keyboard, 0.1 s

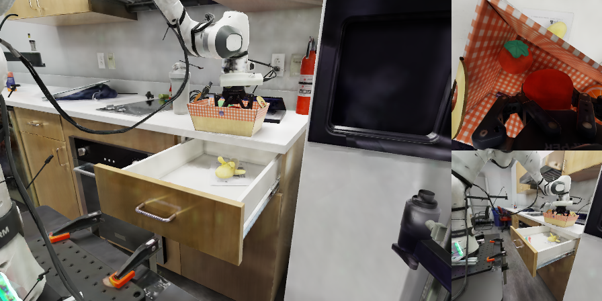R 31 203 903, 1 99 13, -99 3 -14, 67. Camera 244, 1 34 94, 100 -2 0

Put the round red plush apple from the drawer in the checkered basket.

> x33
